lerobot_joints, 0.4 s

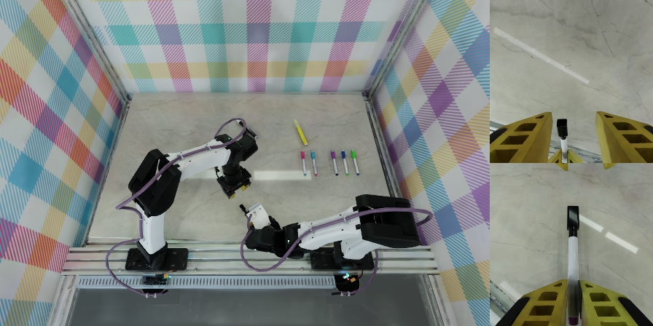R joints 87 83 28 -3 34 43, 112 -20 45, 59 40 -70, 56 -83 0, 8. L joints -45 110 80 -61 10 -79, 224 39 66, -15 -10 -98, 57 -82 0, 37. Camera -169 1 952, 50 1 -87, 0 -100 -1
{"right_j1.pos": 87.1, "right_j2.pos": 83.0, "right_j3.pos": 28.1, "right_j4.pos": -3.3, "right_j5.pos": 34.3, "right_j6.pos": 42.8, "right_grip.pos": 9, "left_j1.pos": -44.8, "left_j2.pos": 110.1, "left_j3.pos": 79.9, "left_j4.pos": -61.2, "left_j5.pos": 10.1, "left_j6.pos": -79.3, "left_grip.pos": 40}

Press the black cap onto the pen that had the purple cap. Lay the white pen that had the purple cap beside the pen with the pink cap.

{"right_j1.pos": 81.6, "right_j2.pos": 68.6, "right_j3.pos": 25.5, "right_j4.pos": -14.6, "right_j5.pos": 34.0, "right_j6.pos": 41.0, "right_grip.pos": 0, "left_j1.pos": -38.0, "left_j2.pos": 102.0, "left_j3.pos": 74.9, "left_j4.pos": -65.9, "left_j5.pos": 9.9, "left_j6.pos": -71.5, "left_grip.pos": 41}
